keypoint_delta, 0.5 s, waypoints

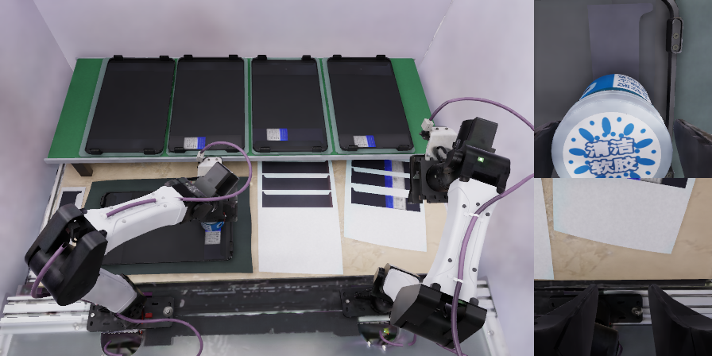R 368 740 381, -1 90 43, 100 0 4, 41. L -118 907 410, 0 87 49, 100 -1 2, 89. Camera 963, 3 87 50, 100 -3 0

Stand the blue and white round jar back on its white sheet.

R499500501506500498497500498 L500496500439501499557500500
